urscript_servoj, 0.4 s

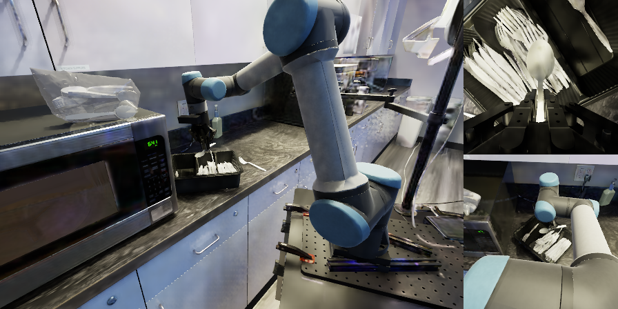R joints -212 -67 92 -113 -97 -113, 575 -233 134, -9 -8 -99, 98 -16 -8, 9. Camera 192 589 493, 28 -87 -41, -95 -30 -2
servoj([-3.6986, -1.1713, 1.6066, -1.9695, -1.6859, -1.9719])
rq_move(227)

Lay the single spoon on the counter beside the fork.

servoj([-3.8202, -1.2617, 1.6604, -1.9726, -1.7108, -1.5797])
rq_move(255)
